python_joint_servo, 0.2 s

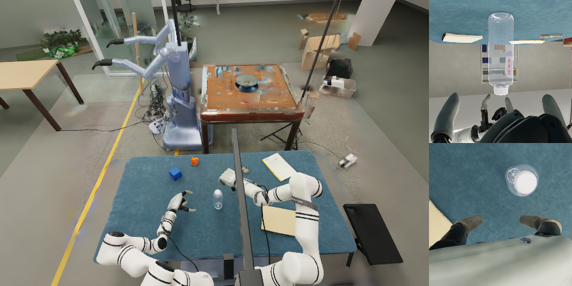R joints 90 -61 4 -105 -14 36 -51, 458 -49 213, -1 -1 -100, 75 66 -1, 52, tips 4 92 129, -4 138 140, -16 84 83, -30 82 72, -46 85 63. L joints -32 -81 -13 -100 54 59 -5, 425 159 136, 20 -95 -24, 98 21 0, 93, tips 25 69 142, 32 150 143, 36 81 84, 45 81 68, 59 83 57. Camera -127 42 1236, 67 -3 -74, -7 -100 -3
right.servo_j([1.573, -1.065, 0.075, -1.836, -0.243, 0.628, -0.886])
right.gripper.move(0.052)
right.move_thumb(0.004, 0.092, 0.129)
right.move_index(-0.004, 0.138, 0.140)
right.move_middle(-0.016, 0.084, 0.083)
right.move_ring(-0.030, 0.082, 0.072)
right.move_little(-0.046, 0.085, 0.063)
left.servo_j([-0.565, -1.417, -0.230, -1.746, 0.945, 1.025, -0.089])
left.gripper.move(0.093)
left.move_thumb(0.025, 0.069, 0.142)
left.move_index(0.032, 0.150, 0.143)
left.move_middle(0.036, 0.081, 0.084)
left.move_ring(0.045, 0.081, 0.068)
left.move_little(0.059, 0.083, 0.057)

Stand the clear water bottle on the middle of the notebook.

right.servo_j([1.611, -1.093, 0.075, -1.802, -0.207, 0.622, -0.891])
right.gripper.move(0.059)
right.move_thumb(0.004, 0.093, 0.129)
left.gripper.move(0.098)
